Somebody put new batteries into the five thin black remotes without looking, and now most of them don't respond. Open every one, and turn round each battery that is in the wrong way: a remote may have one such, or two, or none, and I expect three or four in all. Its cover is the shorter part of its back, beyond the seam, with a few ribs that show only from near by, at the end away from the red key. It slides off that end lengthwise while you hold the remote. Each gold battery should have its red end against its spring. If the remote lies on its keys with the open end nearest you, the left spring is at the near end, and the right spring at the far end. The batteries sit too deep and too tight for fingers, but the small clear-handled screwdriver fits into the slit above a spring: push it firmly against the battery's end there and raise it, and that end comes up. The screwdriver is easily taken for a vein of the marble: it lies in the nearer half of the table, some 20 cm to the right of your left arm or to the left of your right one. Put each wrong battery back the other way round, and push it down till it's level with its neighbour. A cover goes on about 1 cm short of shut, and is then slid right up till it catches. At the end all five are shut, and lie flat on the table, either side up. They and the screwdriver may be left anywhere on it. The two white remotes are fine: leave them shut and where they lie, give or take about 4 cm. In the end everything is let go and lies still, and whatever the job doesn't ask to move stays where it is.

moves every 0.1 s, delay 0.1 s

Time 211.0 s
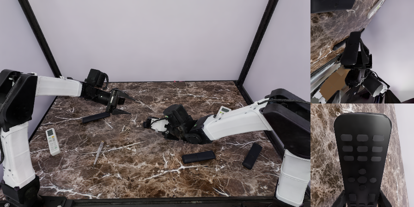C542 R508646380469559575522428565037 L475625386595526483531426560058

R481465513510502512490
R482467512510502511490
R483468512509502510490
R484471510509502509490
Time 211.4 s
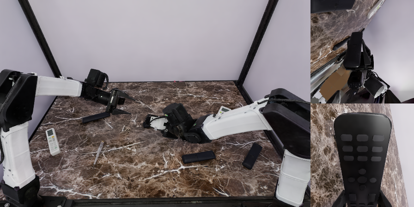C542 R506643382468555577525426563037 L475625386595526483531426560058

R487478507507501507490
R493489503504501505490
R497497502
hold
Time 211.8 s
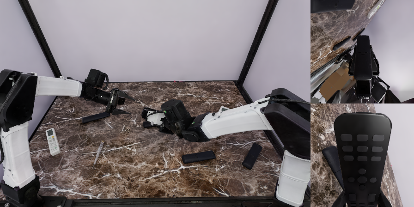C542 R503637384466548581531424558037 L475625386595526483531426559058

R500502500
R501502500
hold
hold
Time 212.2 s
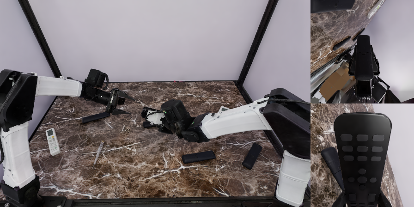C542 R503637384466548581531425558037 L475625386595526483531426559058

L505499503501499500500
L510498506502498500500
L520500504503497500500
L528502500502497500500
L535507494
L536514490498499501500
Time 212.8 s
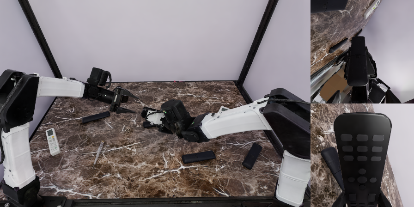C542 R503637384466548581531425558037 L482623386596525484529422556058

L531518491497499502500
L527518493497498502500
L519514495498498502500
L514510496
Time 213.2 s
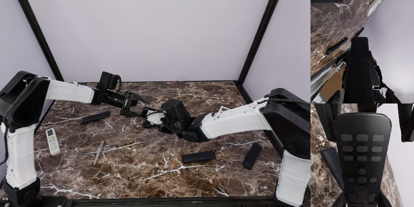C542 R503637384466548581531424558037 L491627382595526482531424557058

L507509497
L503509499498498502500
L501509499498498502500
L500509498497498502500
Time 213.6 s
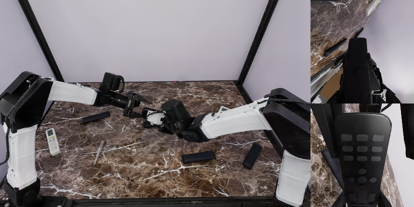C542 R503637384466548581531425558037 L493627382595525482531423556058

L500509498498498502500
L500508498498498502500
L500508498
L500506498
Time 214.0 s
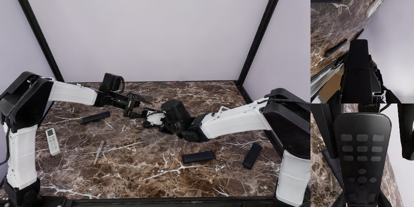C542 R503637383466548581531425558037 L493628382595527483531424558058

L501503499
hold
hold
hold
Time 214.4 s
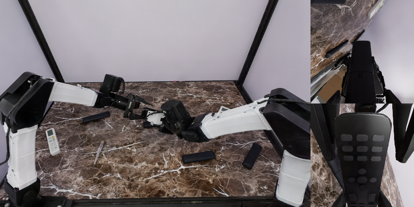C542 R503637383466548581531425558037 L493629382595527484531425558058

hold
L499502498500501500460
L499503497500501500460
L499502498500501500460
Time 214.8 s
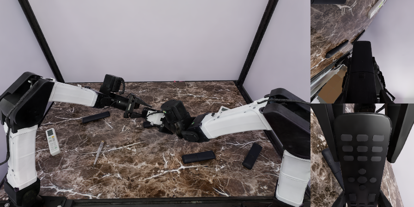C542 R503637384466548581532425558037 L493630382595527484531425559037

L499501498500501499463
L499501498500501499463
L499501498500501499463
L499500498
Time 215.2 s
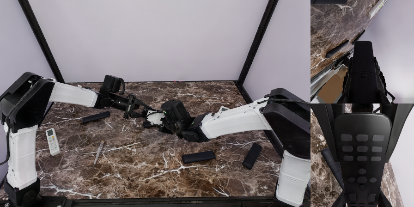C542 R503637384466548581531425558037 L493630382595527484531425559037

hold
hold
hold
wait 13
R500500500500499500521
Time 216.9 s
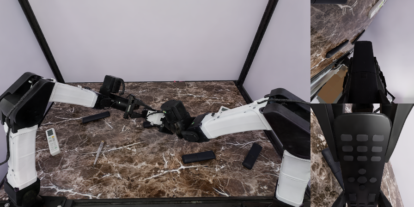C542 R503637383466548581531425558037 L493630381595526484531425559037

R500500500500500500521
R500500499500500500520
L501498504
L502497506499497501490
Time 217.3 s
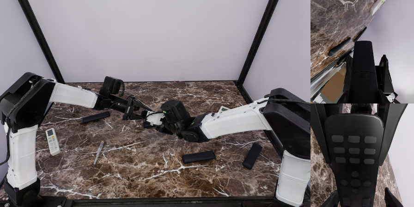C542 R502637383465548580530425559057 L492631380595526481532424557037

L502497506499497501490
L502497506499497501490
R506498494500502499500 L502497506500497501490
R511496488499502498500 L502497506500497501490
R516491479499503498500 L498504512507497502490
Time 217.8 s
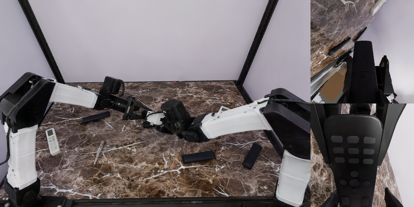C542 R503636383465548581531425558057 L492631380595526481532425558037

R520490470498503498500 L494512518514496503490
R520496463495499495500 L493514515528496507490
R519506458492495492500 L495514509541497510490
R520522458484489487500 L496507499553498513490
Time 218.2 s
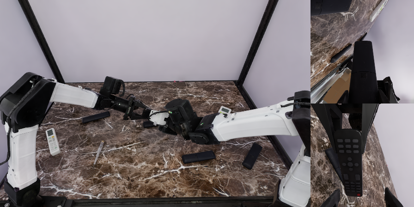C542 R506627374463546580531424558057 L492634384594533490534418547037

R520533458478483484500 L497499489561500515490
R521538463472478485500 L502489481567503516490
R523540467468475486500 L504485484571505517490
R525538475466475490500 L502489489572504518490
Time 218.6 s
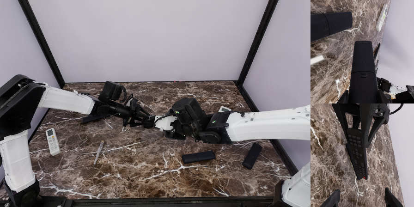C542 R510631366456563564515435574057 L493637375587548507548413501037

R522534476465474495500 L501494493572503519490
R515525478466474503500 L500496493571502521490
R512521479466474509500 L501493493572501521490
R511523482467476514500 L503493490569500520490
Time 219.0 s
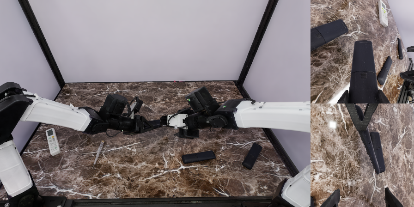C542 R519636365446576536501457590057 L494643366577556531563440451037

R511527484467477518500 L504493486566500519490
R514529486469480522500 L506497483555500515490
R515527488471483526500 L508503482544499511490
R520529490475488524500 L504518487530498507490
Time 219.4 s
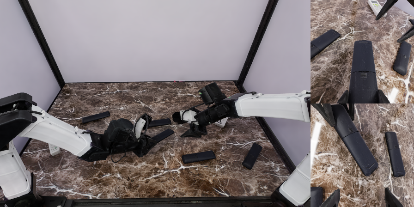C542 R525644367430571510494481598057 L498648354572549550564483425037

R523533491477491521500 L501526490520498504490
R522532493481494514500 L497524498513497502490
R519529495484497510500 L495518503509497501490
R510518492488497507500 L497503506507497498490
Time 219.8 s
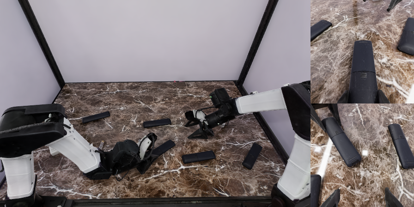C542 R533652370421561499494494600057 L498660350568549554564497423037

R503508490491497505500 L496498505506498498490
R499504488492497504500 L495496504505498499490
R499504488492497504500 L495496504505498499490
R499504488491497504500 L495496503504498499490
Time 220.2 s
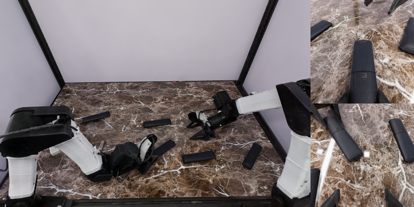C542 R534653370420560499494494600057 L499661350568548555564498423037

R499504488491498503500 L495496503504498499490
R500504490492498503500 L496496503504498500490
R500503494494499502500 L498496503503499499490
R500501497497500501500 L500496501
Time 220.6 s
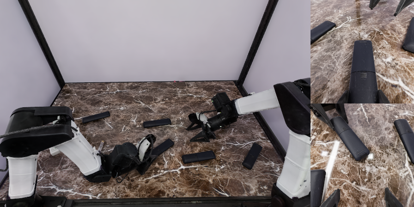C542 R534654367418557493492500600057 L497660351567546558565500424037

hold
hold
hold
hold
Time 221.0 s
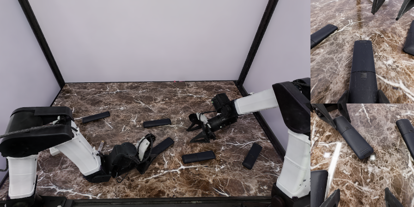C542 R534654367418557493492501600057 L497660351568544559565500424037

hold
L500504499
L500507500
L500509500
L500509500
L501506500
L501506500
